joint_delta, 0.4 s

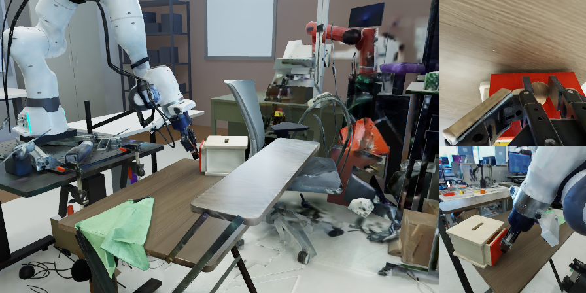R joints 19 40 2 -130 -15 193 6, 535 249 56, 31 20 -93, -50 86 2, 24. Camera 1297 -723 418, -54 80 -26, 83 56 0

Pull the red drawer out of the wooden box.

R530453460371511569488476
